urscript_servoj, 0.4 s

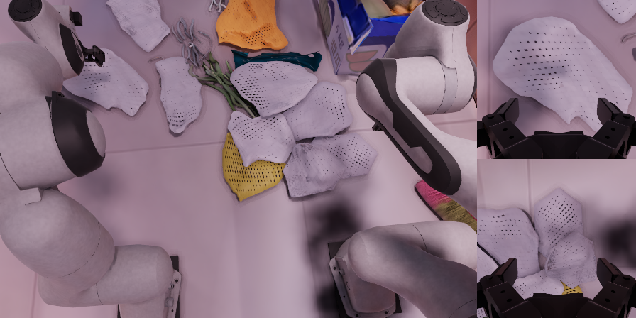R joints 1 -40 -1 -153 -1 113 46, 334 -305 303, -1 0 -100, -100 -1 1, 85. L joints 0 13 14 -123 -7 151 -26, 612 458 190, 26 6 -96, 1 -100 -6, 85. Camera -43 40 1074, 34 -1 -94, -7 -100 -1
servoj([0.0140, -0.6920, -0.0165, -2.6690, -0.0148, 1.9691, 0.7947]) # right
rq_move(0) # right
servoj([-0.0054, 0.2279, 0.2478, -2.1426, -0.1232, 2.6376, -0.4545]) # left
rq_move(0) # left

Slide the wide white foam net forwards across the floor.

halt
